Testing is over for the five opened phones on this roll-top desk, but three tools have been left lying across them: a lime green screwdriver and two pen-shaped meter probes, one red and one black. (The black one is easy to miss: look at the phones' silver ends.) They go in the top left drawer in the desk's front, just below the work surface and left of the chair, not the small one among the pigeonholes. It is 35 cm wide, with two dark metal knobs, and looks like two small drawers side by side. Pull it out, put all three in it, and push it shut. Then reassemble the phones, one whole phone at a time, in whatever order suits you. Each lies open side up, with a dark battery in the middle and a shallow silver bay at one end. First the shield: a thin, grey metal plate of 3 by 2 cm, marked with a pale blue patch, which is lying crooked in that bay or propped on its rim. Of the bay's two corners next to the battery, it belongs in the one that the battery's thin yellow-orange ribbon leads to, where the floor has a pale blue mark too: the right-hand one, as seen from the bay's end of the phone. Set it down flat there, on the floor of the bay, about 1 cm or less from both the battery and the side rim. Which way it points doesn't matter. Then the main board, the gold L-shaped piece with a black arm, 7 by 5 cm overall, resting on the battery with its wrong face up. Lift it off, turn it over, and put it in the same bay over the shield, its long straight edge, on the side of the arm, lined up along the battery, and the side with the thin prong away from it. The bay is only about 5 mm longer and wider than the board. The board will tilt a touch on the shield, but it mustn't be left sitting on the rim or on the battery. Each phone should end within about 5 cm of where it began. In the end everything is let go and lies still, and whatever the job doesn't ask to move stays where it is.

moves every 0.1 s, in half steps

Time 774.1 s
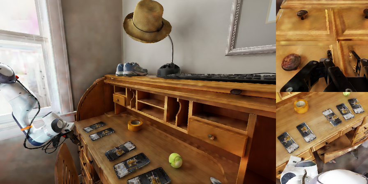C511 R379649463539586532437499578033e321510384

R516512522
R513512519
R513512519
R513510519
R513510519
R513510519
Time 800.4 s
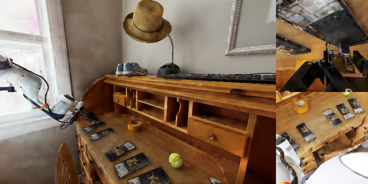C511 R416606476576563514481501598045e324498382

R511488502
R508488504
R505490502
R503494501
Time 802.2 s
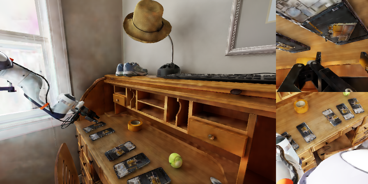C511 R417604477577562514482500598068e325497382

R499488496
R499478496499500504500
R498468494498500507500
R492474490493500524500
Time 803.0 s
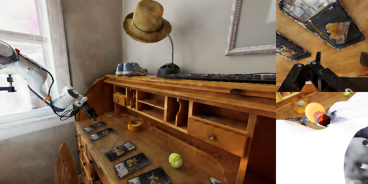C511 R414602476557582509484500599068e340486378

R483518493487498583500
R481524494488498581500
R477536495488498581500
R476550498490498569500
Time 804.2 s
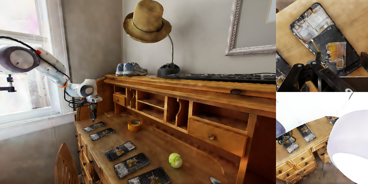C511 R409605475503600500482500598068e367489373

R504538499500504506500
R504536499500502506500
R506526500
R507514502
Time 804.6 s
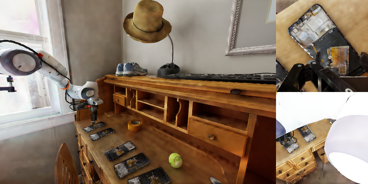C511 R409610474499600500483500599068e368492374

R505502502
R501494504
R498492501
R497494499
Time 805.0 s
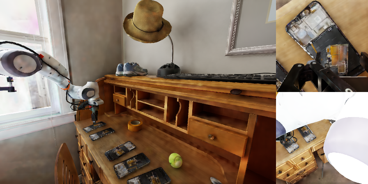C511 R409610475499600501483499599068e368493374

R497496497
R496498495
R498498494
R498498494
R498498494
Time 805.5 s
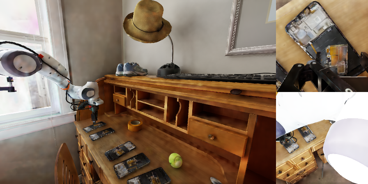C511 R409610475500600501483499598068e368493375

R498498494
R498498494
R501502496500498500490
R502506495500496500490
R508514497500490500493
R510522499500486500500
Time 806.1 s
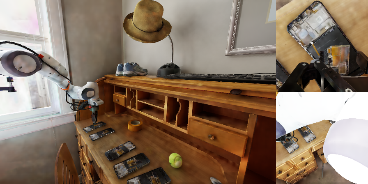C511 R409611474500600500480500598058e368493375

R511524500500488500500
R511528502500492500500
R510526505
R509522507
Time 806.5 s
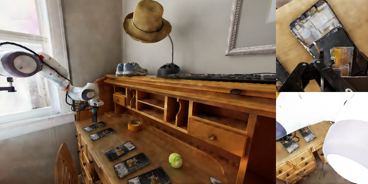C511 R409613473500600499477501597058e368493375

R510518509
R510514511
R510512511
R511510513
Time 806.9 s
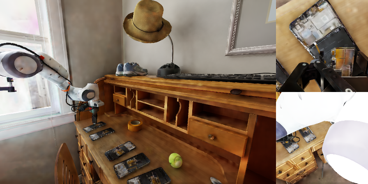C511 R410614473500600499476501597058e368494375

R508508512
R505506509
R500504506
hold
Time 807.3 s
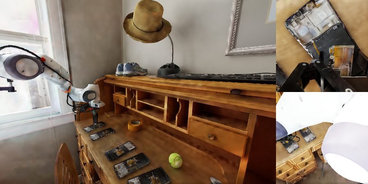C511 R411615475499600500476500597058e369496375

hold
hold
hold
R501498496
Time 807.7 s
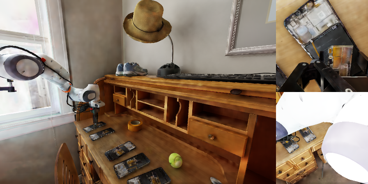C511 R411615475500600500476500597058e369496375

R501498496
hold
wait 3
R497498497500500500460
R497498497500500500460
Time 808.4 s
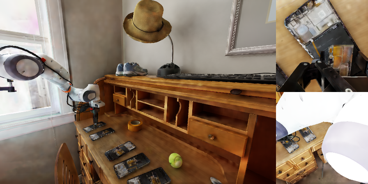C511 R411615475500600500476500597051e369496375

R497498497500500500460
R499500496500500500460
R499500496500500500460
R499500496500500500460
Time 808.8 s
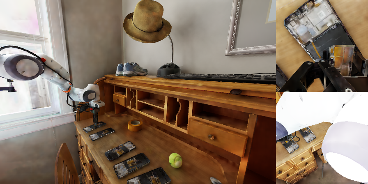C511 R411615475500600500475500597046e369496375

R499494496
R499490496
R499478496500502500490
R499464496
R489458487500522500490
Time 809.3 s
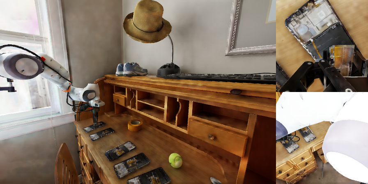C511 R411613475500600501477499597046e369494375

R479456478500542500490
R461464461498576501490
R445472447498600501490
R436484440500614500490
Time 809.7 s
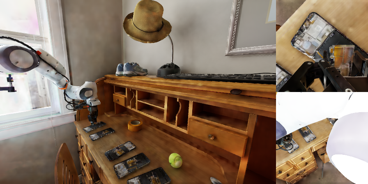C511 R408610472500600500505500600046e366489373

R433490437500620500490
R446498443500600500490
R458504453500580500490
R477510472503550501490
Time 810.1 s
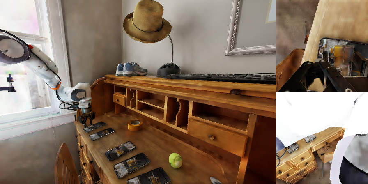C511 R398611463501600499556501583046e358481372

R491512486503530501490
R499510496503516501490
R503506503503510501490
R501502508504506501490
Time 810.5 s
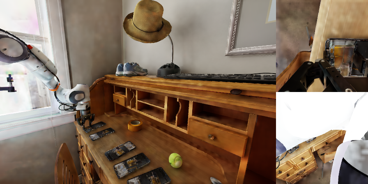C511 R398614461501600498563501578046e357480372

R500502511504504501490
R500500511
R500498513
R498498513
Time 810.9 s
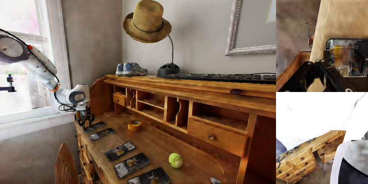C511 R398614460501600499563500578046e357480372

R498496513
R500498513
R501498510
R503500508
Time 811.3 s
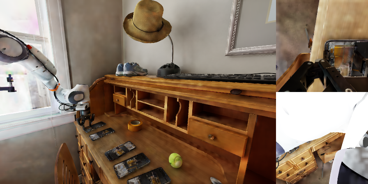C511 R397614461501600500565500576046e356480372

R505500507
R504502505
R503504503
R501504502
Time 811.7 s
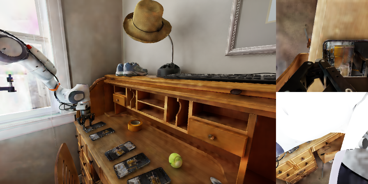C511 R398613462501600500564499577046e356480373

R500506500
R500504500
hold
hold
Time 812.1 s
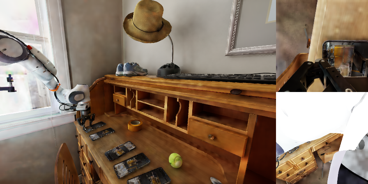C511 R398614462501600500564499577046e356481373

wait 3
R497498497
R496498495
R494498496
R492498494
R492500494
R492500494
R494500494
R492500494
R492500494
R494500494
R494500494
R494498496
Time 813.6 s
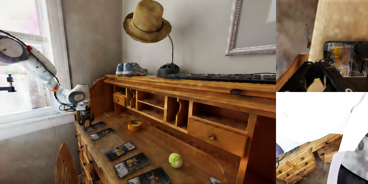C511 R397614462501600500564499577046e356481373

R497498497
R497496497
R497496499
R499494498
R499494498
R499494498
R499496498
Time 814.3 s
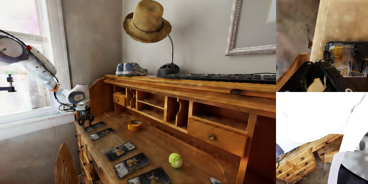C511 R397614461501600500564500577046e356481373

hold
hold
hold
hold
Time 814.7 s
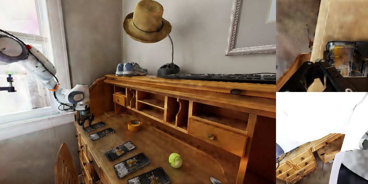C511 R397614461500600500564500577046e356480373

hold
hold
R501500504500502500514
R501500504500502500509
R501500504500502500509
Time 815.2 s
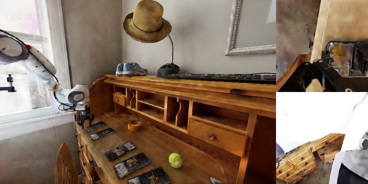C511 R397614461500600500564500577053e356480373

hold
R501496504
R501494504
R504478501
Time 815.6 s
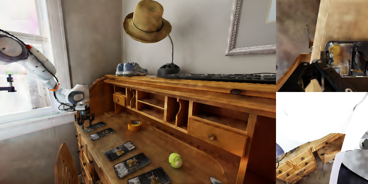C511 R397613461501600500564500577055e356480372

R509464497
R510460492
R512458485
R508472480
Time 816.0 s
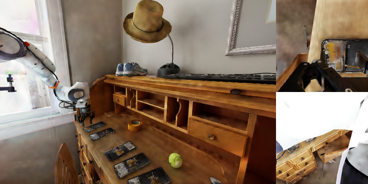C511 R398608463501600502565498576055e356478371

R507484478
R506494481
R504500482
R505500483
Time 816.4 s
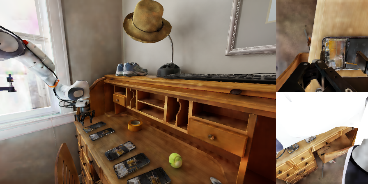C511 R398607462500600502565498576055e356476370

R505500485
R504498488
R504496492
R502498495
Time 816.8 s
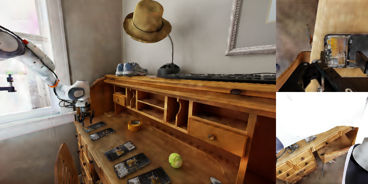C511 R398607460500600500565500576055e356476370

hold
hold
hold
hold
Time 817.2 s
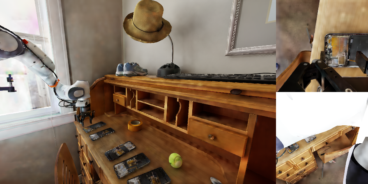C511 R398607460500600500565500576055e356476370

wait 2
R507498491
R515496482499498498500
R537490453499494498500
R553486428500492500500
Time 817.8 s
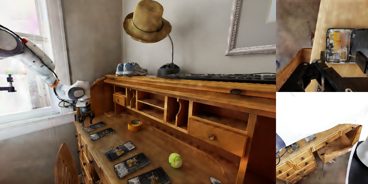C511 R401607456500600498563501578055e356475369

R573490400502490499500
R586494383504490501500
R584504384504490501500
R576512391504490501500
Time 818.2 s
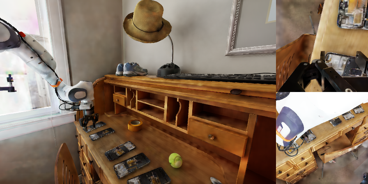C511 R414607440500600497559502581055e361470363

R553512420506492500500
R533510448506494500500
R512506479506496500500
R502500499506498500500
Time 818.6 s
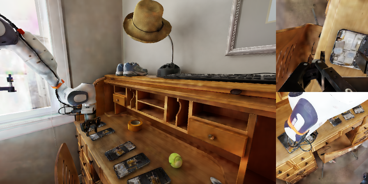C511 R420609429500600497556502583055e364468359

R498498511506500500500
R498496513506500500500
R498498513506502500500
R498498513506502500500
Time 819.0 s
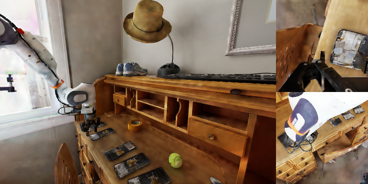C511 R420608430501600498556502583055e364467359

R500500511
R498500507
hold
hold
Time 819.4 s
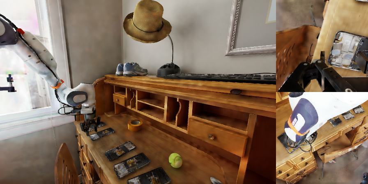C511 R420608431501600499556500583055e364467359

hold
hold
hold
hold
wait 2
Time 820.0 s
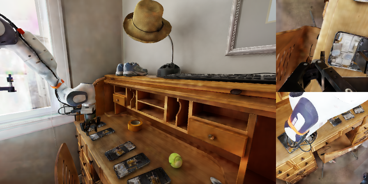C511 R420608431500600500557500582055e364467359

R499508498500498500484
R497514497500498500484
R494526496500498500487
R494536496
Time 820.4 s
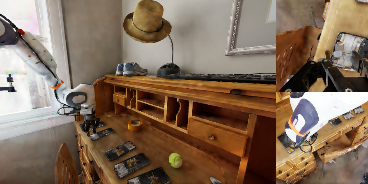C511 R419609430500600500557500582038e364467359

R497536499
R503534501
R506528504
R508522506
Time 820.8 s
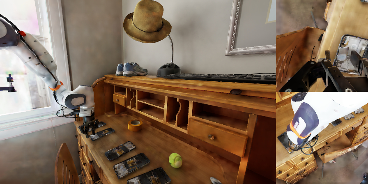C511 R418612429500600500557500582038e365468360

R508518506
R508516506
R506514506
R507510508
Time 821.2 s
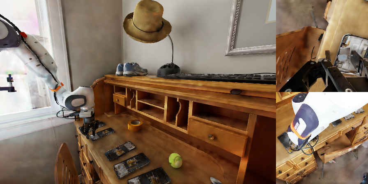C511 R418613429500600500556500583038e365469360

R505506509
R505502507
R501500504
hold
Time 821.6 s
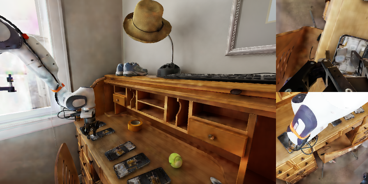C511 R419614430500600500556500583038e366470361

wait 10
R497500499
R497502499
R497504499
R499506498
R499506498
R499508498
R499506498
R499506498
R501506497
R501506497
R501506497
R500504500
hold
